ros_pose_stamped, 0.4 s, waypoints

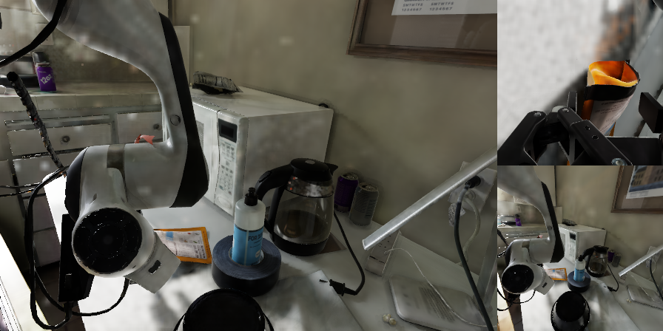R 303 -7 53, 41 66 -63, 33 54 78, 64. Camera 68 -510 473, 70 60 -38, 67 -73 8
pose: {position: {x: 0.3034, y: -0.0070, z: 0.0527}, orientation: {x: 0.245, y: 0.869, z: 0.414, w: 0.118}}
gripper: {position: 0.0644}

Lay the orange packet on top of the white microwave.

pose: {position: {x: 0.3051, y: -0.0068, z: 0.0440}, orientation: {x: 0.241, y: 0.873, z: 0.408, w: 0.114}}
gripper: {position: 0.0637}
